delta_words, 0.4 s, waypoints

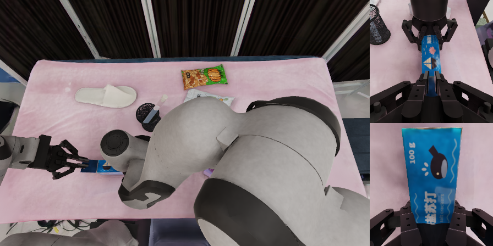R -238 826 146, -16 99 0, 3 0 -100, 46. L -373 726 143, 65 76 -1, -1 -1 -100, 10. Camera 853, -3 93 36, 100 3 0

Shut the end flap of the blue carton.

R down 1 tipaway 0 close 1 L left 15 down 63 away 2 tipaway 0 close 1
